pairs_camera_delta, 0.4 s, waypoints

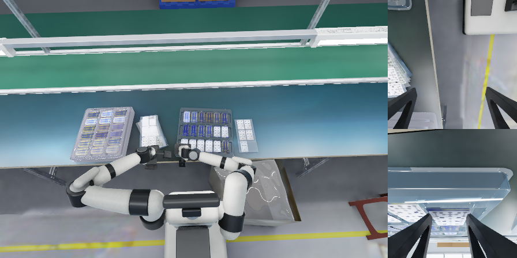R -65 120 1346, 4 -7 100, -100 -4 3, 43. L -226 184 1171, 3 49 87, 2 87 -49, 89. Camera 1264, -1 -48 -87

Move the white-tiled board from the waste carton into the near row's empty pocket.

R: position x=+1 y=+4 z=+5 rotation rx=+0.1 ry=-0.1 rz=+0.0 grip=-3 | L: position x=+0 y=+0 z=+0 rotation rx=+0.2 ry=+0.3 rz=+0.0 grip=+1
